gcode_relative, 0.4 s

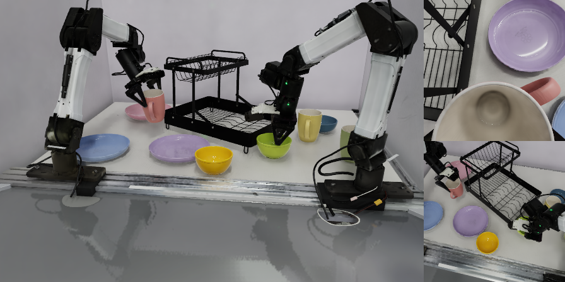R 187 -186 85, 12 15 -98, -99 1 -12, 36. L 363 248 140, -16 -54 -83, -89 44 -12, 81. Camera -853 -112 498, 92 11 -38, 12 -99 0

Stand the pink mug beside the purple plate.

T1 G91 G1 X0.0 Y0.0 Z0.0 A0.0 B0.0 C0.0 S36.0
T2 G91 G1 X3.5 Y0.8 Z-21.2 A0.1 B-0.3 C0.2 S40.3
